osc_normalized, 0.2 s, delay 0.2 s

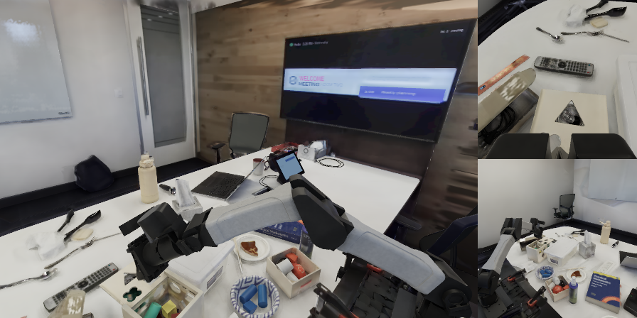R 573 356 175, 75 30 -59, 32 -95 -7, 0. Camera 92 542 669, 62 -71 -34, -75 -66 3

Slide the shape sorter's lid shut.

[0.001, 0.001, 0.017, 0.004, -0.005, 0.007, 1.00]
